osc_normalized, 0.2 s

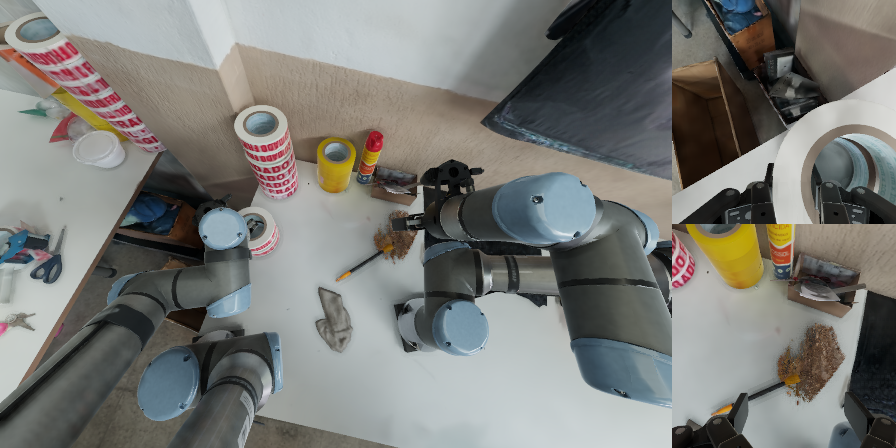R 249 -247 270, 34 0 -94, 0 -100 0, 87. L 324 228 87, 26 22 -94, 64 -77 0, 34. Camera 77 7 751, 37 -12 -92, -15 -99 7

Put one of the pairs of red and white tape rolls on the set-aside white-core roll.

[0.000, 0.000, 0.000, 0.000, 0.000, 0.000, -0.99, 0.001, 0.004, -0.033, 0.000, 0.000, 0.000, 1.00]
